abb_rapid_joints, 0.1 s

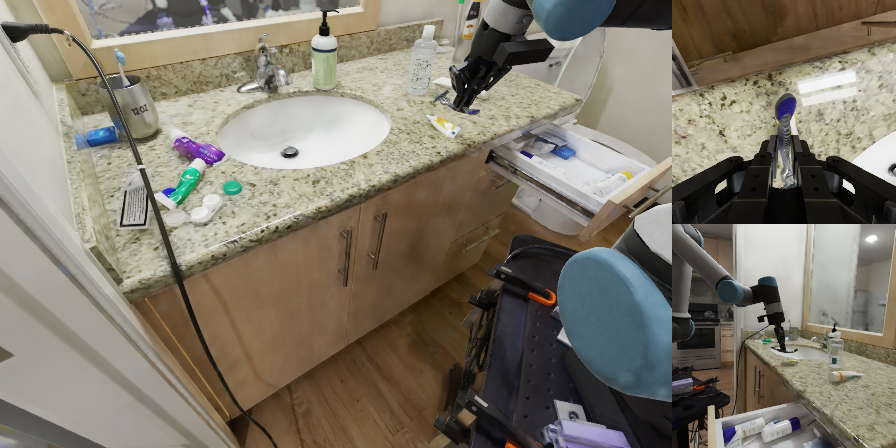R joints -181 -81 121 -145 -86 161, 528 143 87, 25 7 -97, -32 95 -1, 12. Camera -130 425 377, 70 -3 -71, -1 -100 3
MoveAbsJ [-181.0,-80.6,121.0,-144.5,-85.5,160.8], vmax, fine, tool0;
g_MoveTo 11.8;

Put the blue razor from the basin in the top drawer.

MoveAbsJ [-194.8,-81.8,121.2,-141.2,-83.1,140.5], vmax, fine, tool0;
g_MoveTo 0.0;
